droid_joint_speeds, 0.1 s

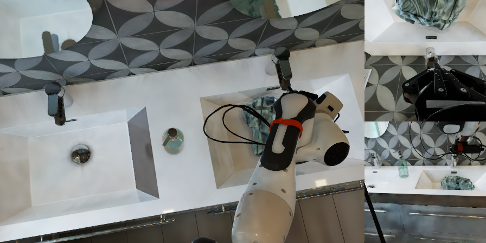R joints -6 21 -15 -107 72 150 -90, 720 -222 266, 70 16 -70, -24 97 -2, 0. Camera 294 74 1375, 25 3 -97, 12 -99 0

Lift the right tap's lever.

[0.02, 0.06, 0.00, 0.09, -0.03, 0.00, 0.07, 1.00]
